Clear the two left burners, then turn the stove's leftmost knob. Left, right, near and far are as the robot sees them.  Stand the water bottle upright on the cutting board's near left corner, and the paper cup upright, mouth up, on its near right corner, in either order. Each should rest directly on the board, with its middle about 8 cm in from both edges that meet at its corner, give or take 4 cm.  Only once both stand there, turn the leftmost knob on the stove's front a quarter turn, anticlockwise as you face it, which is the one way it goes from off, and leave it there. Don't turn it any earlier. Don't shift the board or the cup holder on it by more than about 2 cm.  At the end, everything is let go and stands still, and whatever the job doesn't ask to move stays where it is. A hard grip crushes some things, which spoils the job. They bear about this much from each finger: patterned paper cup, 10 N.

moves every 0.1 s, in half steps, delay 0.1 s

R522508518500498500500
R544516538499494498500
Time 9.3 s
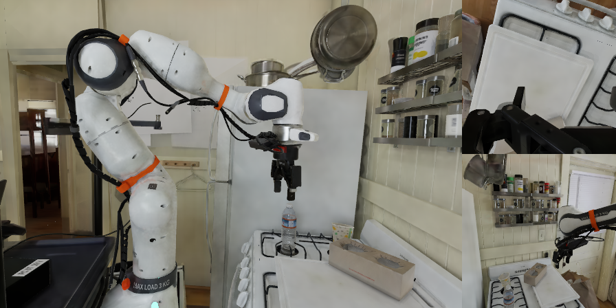C506 R545549417502600500478501597087e429467389

R566522554499492498500
R560518548497494499500
R567518553498496501500
R574518557497496499500
R581518562499496498500
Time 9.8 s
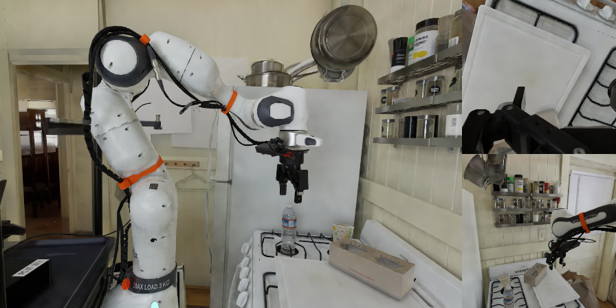C506 R553553425504600499473502596087e438465391

R566514552
R569514552498496501465
R574516557497496499465
R582516564496496497467
R568514551497496499477
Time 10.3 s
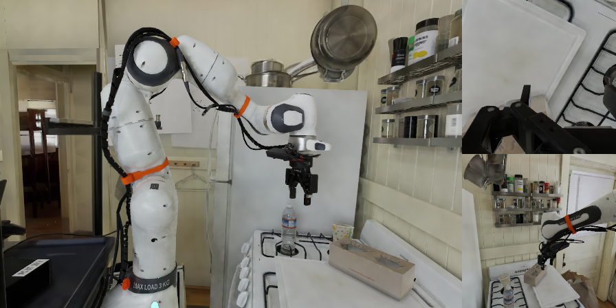C506 R564557434504600499469502595072e451463395

R573516551497496499485
R577516551496496497494
R585518558496494496500
R569514548496496497500
R571516552496496497500
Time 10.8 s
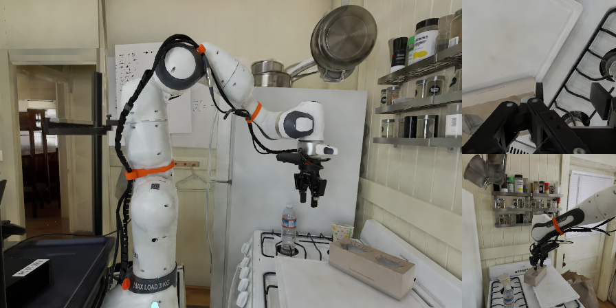C506 R575561444505600499464503593052e464464400

R576518553496496497500
R584518560496496496500
R570514550
R574516552498498496500
R577518555498496496500
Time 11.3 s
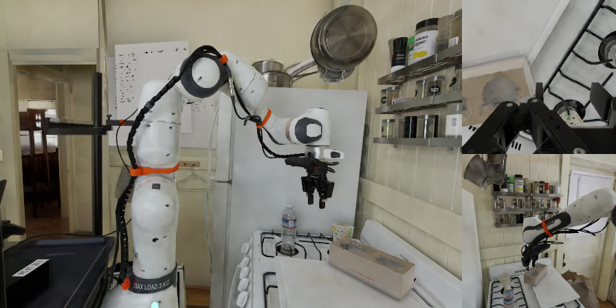C506 R586565453506600498461505592052e477467405

R586518559498494496500
R572514549
R574518552496496497500
R577520555496496497500
R583522561496494496500
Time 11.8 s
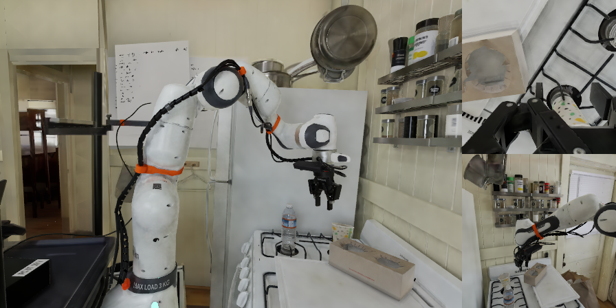C506 R597569462508600498457506590052e489472410

R567518549
R568522551
R571524552497498499500
R577528555496498500500
R563522544
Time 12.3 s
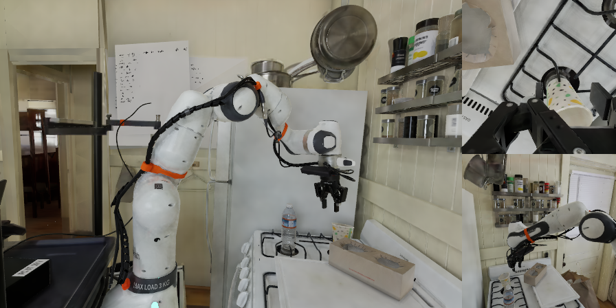C506 R608574472510599497453507588052e500480416

R564528546
R567532549
R573534551
R562528543
R559528537
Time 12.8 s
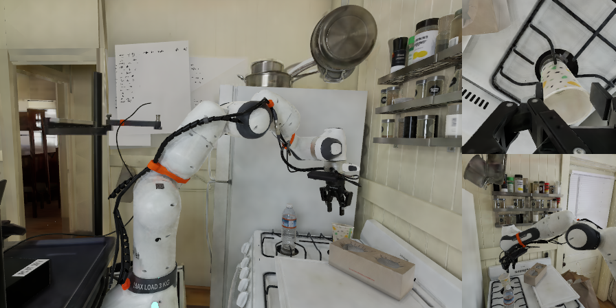C506 R618580480510599497452507587052e510491422

R552524532
R548520527
R541516524
R537512519
R532508515
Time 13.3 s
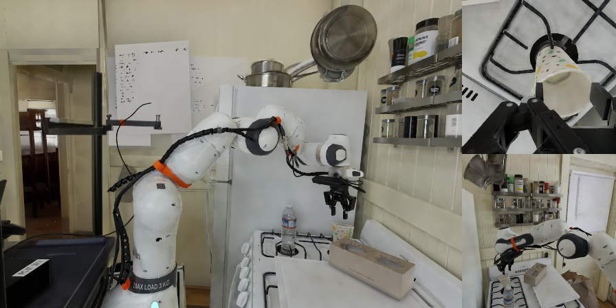C506 R625586486509600497452507587052e517502426

R529504512
R525504510
R524504508
R524504508
R520502503
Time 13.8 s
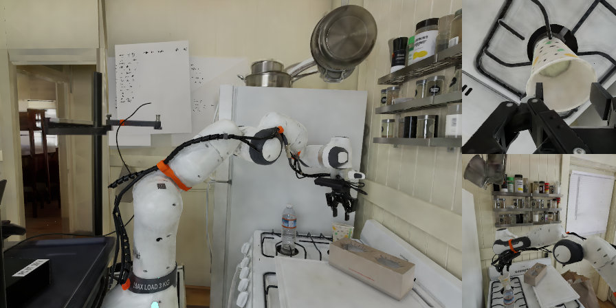C506 R628588489509600497452507587052e520509429

R516500501
R513496498
R509494495
R506492495
R506492495
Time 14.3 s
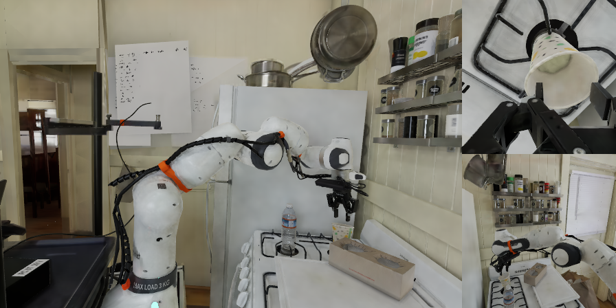C506 R629589490509600497452507588052e521512430

R504494496
R504496498
hold
hold
hold
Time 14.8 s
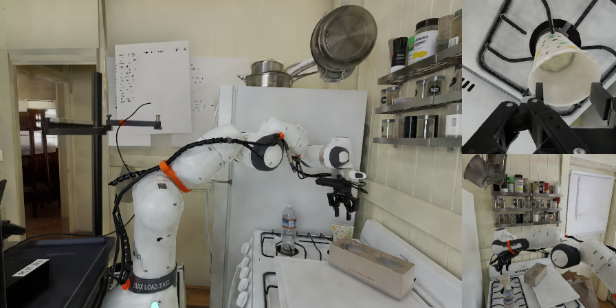C506 R630588489510599495453509588052e521513430

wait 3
R500506500501498497500
R501512502
R502514504500498496500
R503518505501498493500
R505522506500498491500
R503522505501500493500
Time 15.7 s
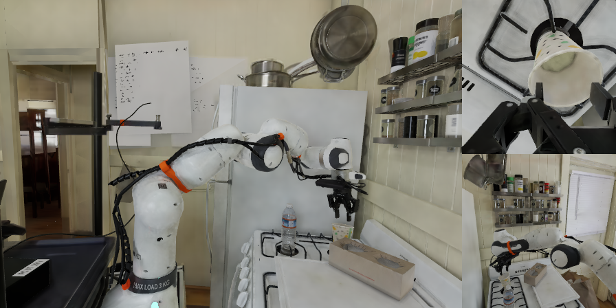C506 R631590490511599495453510588052e521514431

R501520502501500493500
R501520502501500493500
R500516500501498493500
R497516499502498495500
R496516497
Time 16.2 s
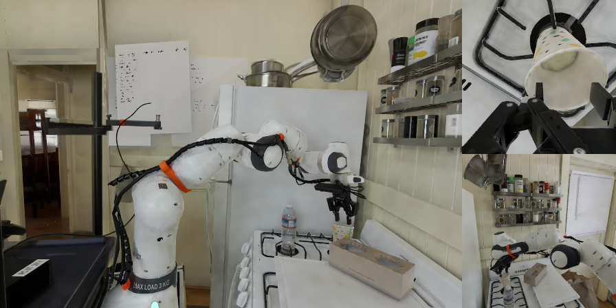C506 R632594490514599495453511588052e521514431

R496514496
R495514494
R495514494
R495514494
R495514494
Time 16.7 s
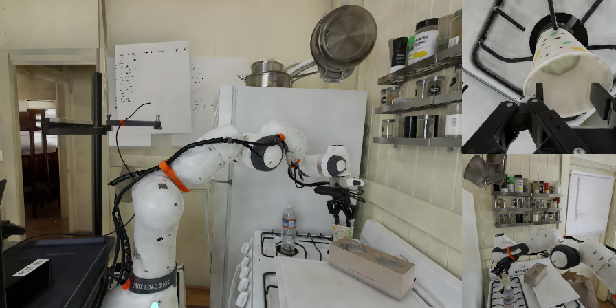C506 R632597490515599495453512587052e521514431

R494516492
R495514494
R494514492
R494514492
R494516492
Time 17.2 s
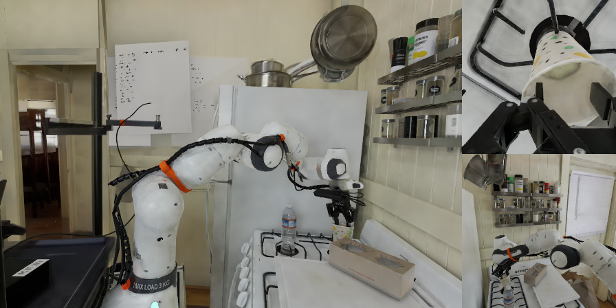C506 R631600490515599494453512587052e521514431

R494516492
R494516492
R493518490
R492522488
R493528486
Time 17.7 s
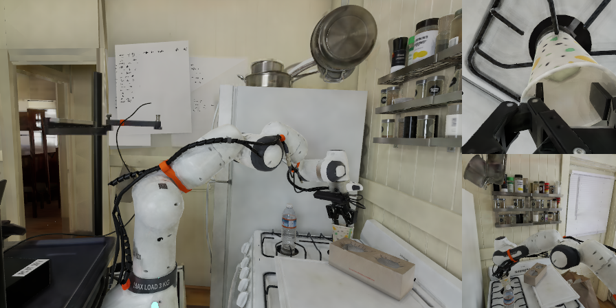C506 R631602490515599495453512587052e521514431

R492532484
R489536483
R490540480
R489544479
R500500500
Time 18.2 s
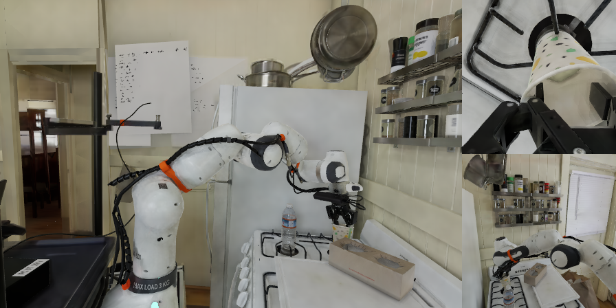C506 R631602490516599495453512587051e521513431

hold
hold
hold
hold
hold
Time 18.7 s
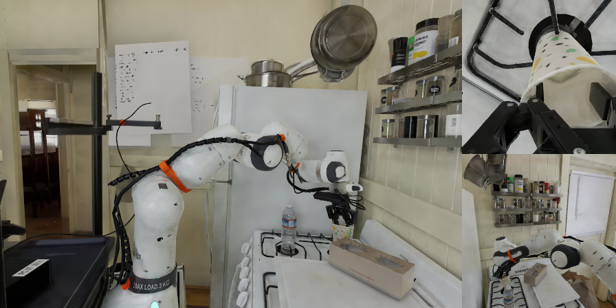C506 R631602490516599495453512587051e521513431

hold
R502488504
R501474506
R504452512
R503436514
R489420510
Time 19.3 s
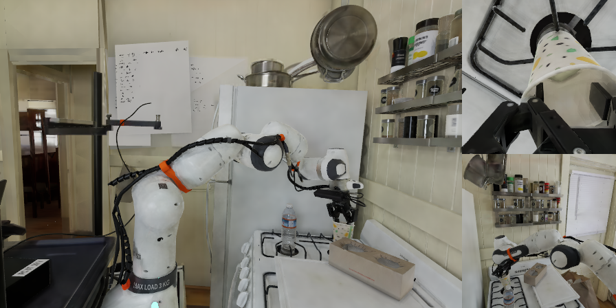C506 R632599490516599495453512588051e521513431

R476412501
R457400490
R443392480
R445420481
R449452483
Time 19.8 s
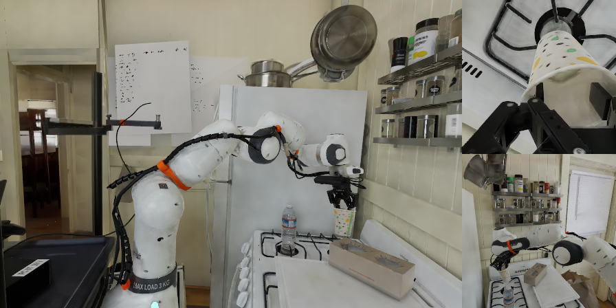C506 R631582490518598495454513588051e518508430

R461484489
R467502492
R473506496
R478502496
R481500498
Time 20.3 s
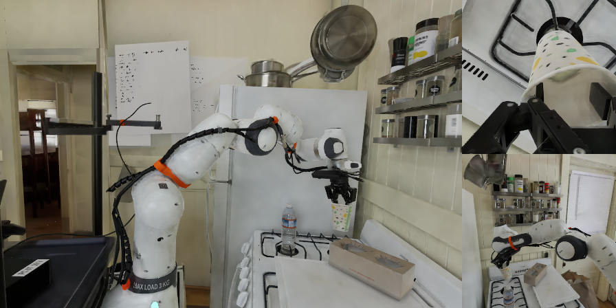C506 R628578488517598494453514587051e515502429

R484502499
R488506499
R494510501
R498510501
R503506501
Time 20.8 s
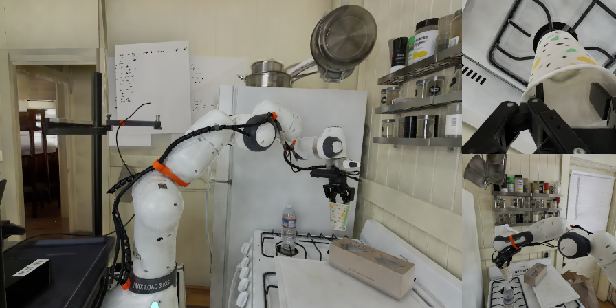C506 R625578488516599495453512588051e514499427

R505502502
R505500502
R505498502
R505498502
R505498502
R505498502
R504500503
R504500503
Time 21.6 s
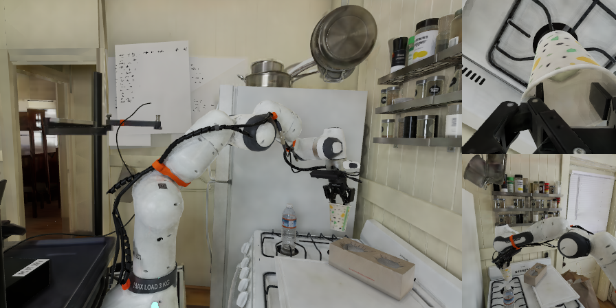C506 R625578488516599496453511587051e514499427

hold
hold
R501504502
R501504502
R501504502
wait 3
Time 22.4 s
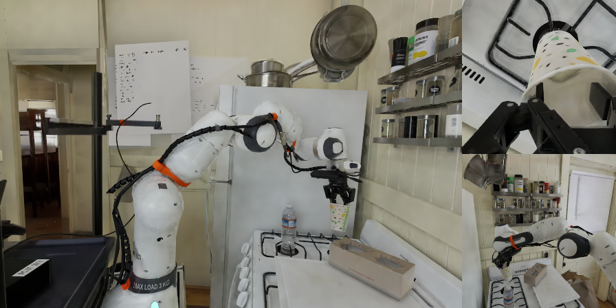C506 R626578488516599496453511587051e514499427

hold
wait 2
R479466472502502499500
R461432446505506497500
R445422422505508497500
R433422408506510495500
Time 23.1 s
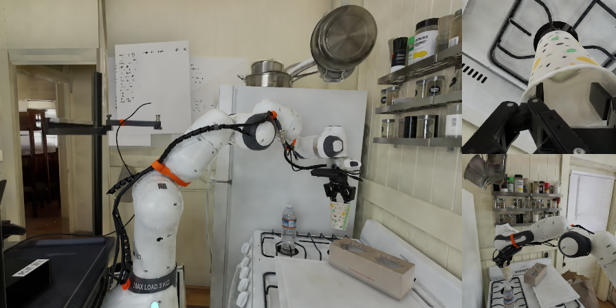C506 R625575486516599497454510588051e513497426

R425436406506508495500
R433462426504506496500
R430484423504506496500
R428496420504506496500
R424502411507508496500
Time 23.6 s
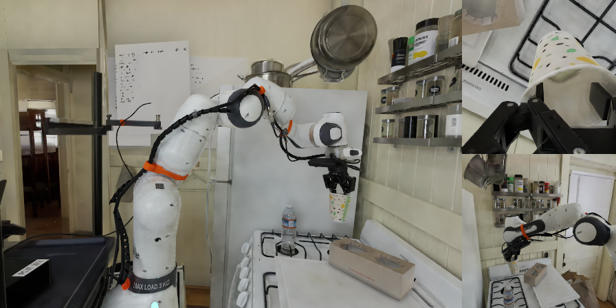C506 R617564474517598499458509590051e502482417

R437500424504506496500
R434498419504506496500
R431498416506506495500
R426500407506506495500
R438500422505506493500
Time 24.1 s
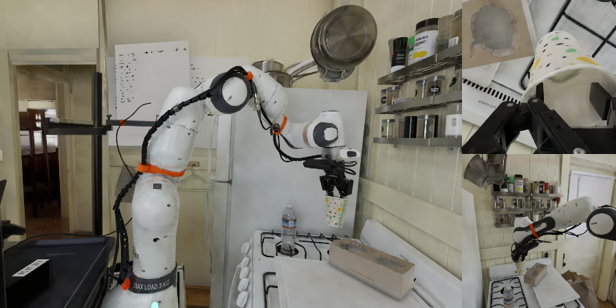C506 R609564462517598501462506592051e492474411

R434500419505506493500
R432500418505506493500
R425500410505508493500
R437500424505506493500
R436500423505506493500
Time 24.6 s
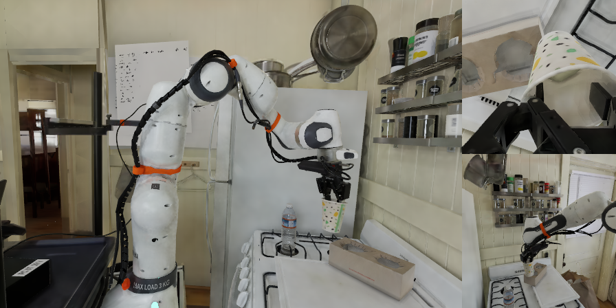C506 R600564450519598502465505594051e481468405

R433500420506506495500
R428502411508508494500
R440500425505506493500
R439500423505506493500
R433500422505506493500
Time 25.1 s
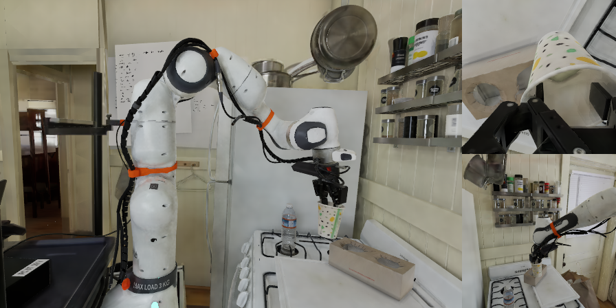C506 R592564437520598504469502595051e470465400

R429502413507506492500
R441502427505506493500
R438502426507506492500
R435502425507506492500
R431504416507508492500
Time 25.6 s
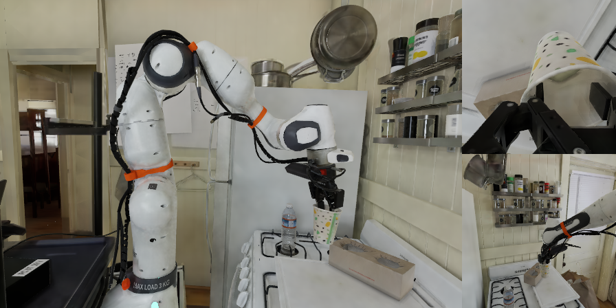C506 R584563425521598506472500596051e459463396

R440504430504506491500
R437504429504506491500
R434506428506506490500
R430506419507508492500
R442506433505506493500
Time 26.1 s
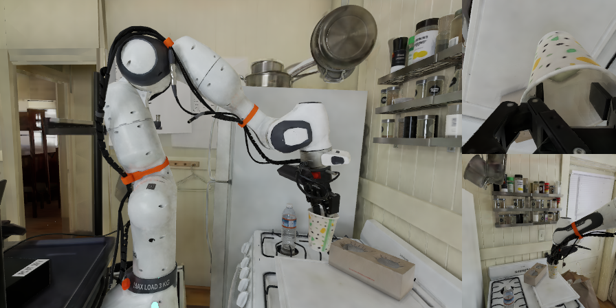C506 R575563413523597508476498597051e448463392

R443522437505506493500
R443542441505506493500
R442558435505506493500
R450578445505504493500
R460588460504504494500
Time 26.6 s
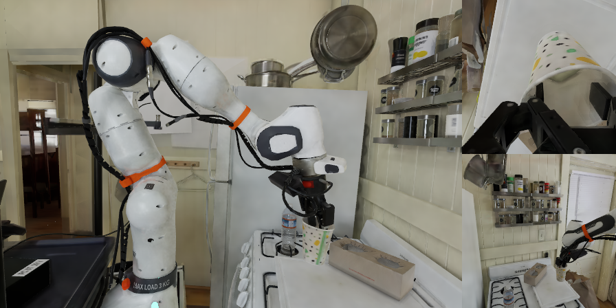C506 R567568401524597509479496598051e441464390

R469588473504502494500
R478574482502502495500
R484566486
R487558488
R489552492
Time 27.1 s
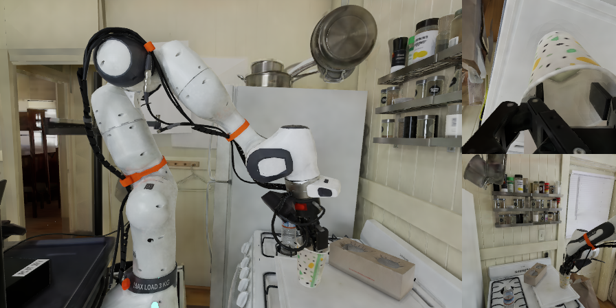C506 R563581397525596510480495598051e443464389

R490546494
R491534496
R491530496
R491528496
R491528496
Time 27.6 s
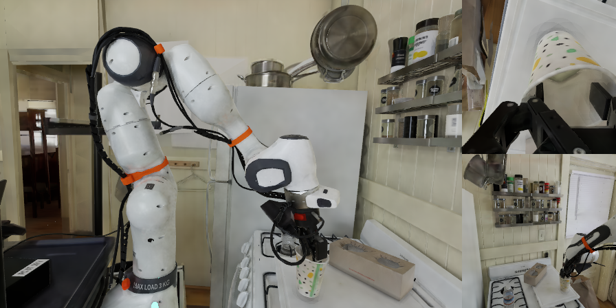C506 R563586396525596510480495598051e447463389

R490530498
R490532498
R490526498
R489520496500500496485
R491514496500500496485
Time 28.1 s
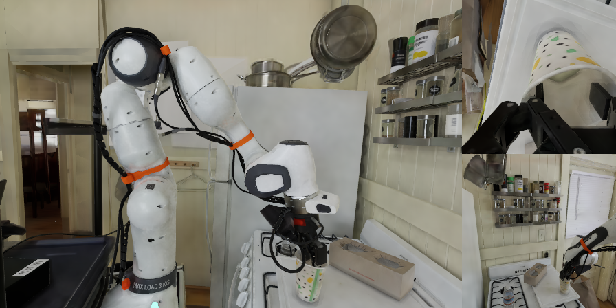C506 R563590396525596510480495598051e450463389

R489512496500500496487
R489510496
R489510496
R500500500500500500500
R500500500
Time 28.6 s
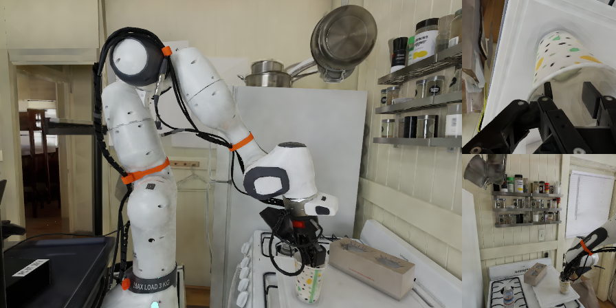C506 R563591396526596510480495598036e450463389

R503496501
R503496501
R502496499
R502452499497500504500
R502406499497500508500
R502374521495500512500
R501358542493504513500
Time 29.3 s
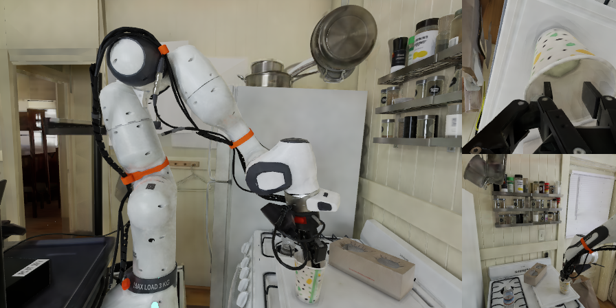C506 R563586397524597511478495597036e448463389

R499390564491504513500
R498428575491506513500
R500462580491506513500
R501484555490506512500
R505490558490506512500
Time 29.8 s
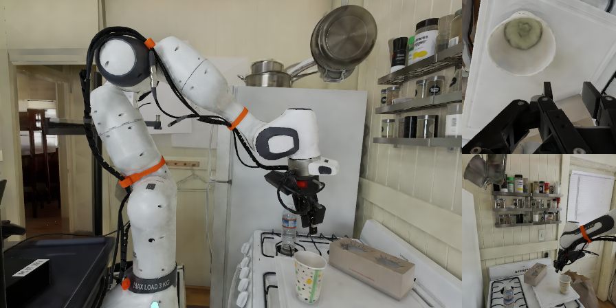C506 R564569411519598510477495597036e441464390

R507492563490506512500
R510488578490506512500
R509490558492506511500
R509490563492506511500
R509490567492508511500
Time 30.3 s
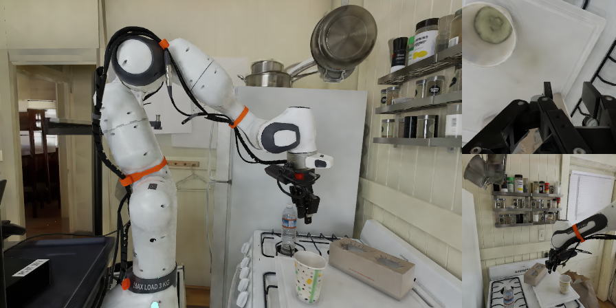C506 R565567424515599508477496597036e446464393

R510486582490508512500
R509490563492506511500
R511490566492506511529
R512490568492506511529
R512486581490506512527
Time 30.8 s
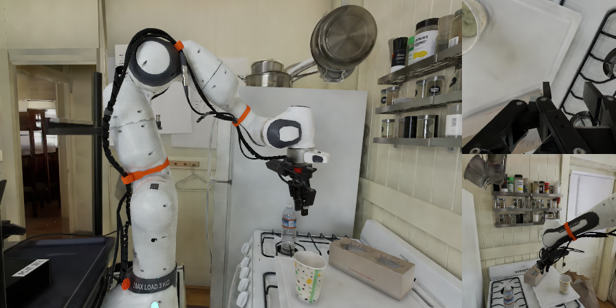C506 R566565437511599506477496597043e452463396

R509488563492506511518
R511490566492506511510
R513490570492508511500
R513490583490508512500
R510492564491508509500
